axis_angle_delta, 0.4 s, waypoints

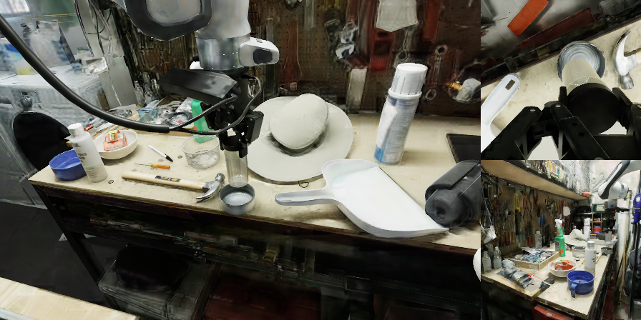R 390 -454 164, 0 0 -100, 41 91 0, 49. Camera -53 -614 453, 79 26 -56, 27 -96 -6

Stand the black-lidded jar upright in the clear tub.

position: 3.5 3.4 6.1; rotation: 0.65 0.19 0.73 0.7; gripper: 0.9
